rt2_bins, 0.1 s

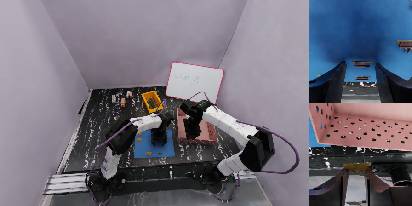R 189 -167 132, 2 -1 -100, -1 -100 1, 25. L 203 15 18, 0 2 -100, -1 -100 -2, 45. Camera -124 68 826, 64 -4 -76, -5 -100 1

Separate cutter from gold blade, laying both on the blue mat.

0 128 131 128 128 128 128 255 132 134 134 126 123 128 121
